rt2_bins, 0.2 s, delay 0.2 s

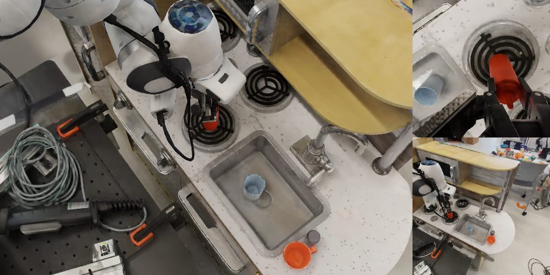R 554 49 97, 7 -4 -100, 49 87 0, 32. Camera 267 -369 1144, 22 32 -92, 83 -55 0

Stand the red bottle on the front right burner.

0 128 128 128 128 128 128 236
